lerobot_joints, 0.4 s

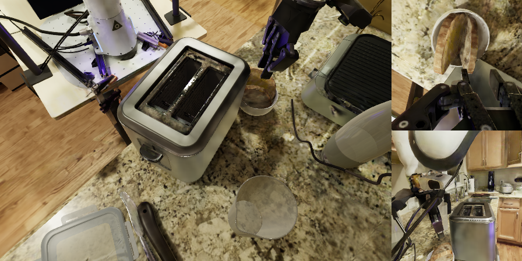R joints -14 9 34 -114 -19 116 157, 548 138 160, -1 -20 -98, 79 -60 12, 32. Camera 727 -213 549, -36 29 -89, 63 77 0
{"j1.pos": -13.9, "j2.pos": 8.7, "j3.pos": 33.8, "j4.pos": -113.7, "j5.pos": -18.7, "j6.pos": 116.0, "j7.pos": 156.7, "grip.pos": 36}

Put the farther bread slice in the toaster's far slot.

{"j1.pos": -13.5, "j2.pos": 11.1, "j3.pos": 32.8, "j4.pos": -111.5, "j5.pos": -20.4, "j6.pos": 115.4, "j7.pos": 159.9, "grip.pos": 37}
